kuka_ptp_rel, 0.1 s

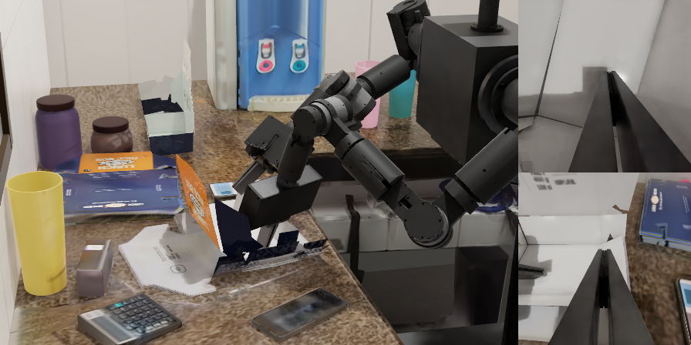R joints 160 -113 15 67 19 -84 -113, 527 23 89, 73 19 -66, 25 -97 0, 0. L joints -137 -89 136 -88 -40 96 4, 502 152 26, 19 -34 -92, -87 -49 0, 0. Camera 801 1649 796, -18 -91 -38, -98 19 0

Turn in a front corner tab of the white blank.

R: PTP_REL {A1 0.10, A2 -0.27, A3 -0.19, A4 -1.17, A5 0.11, A6 0.86, A7 -0.04}
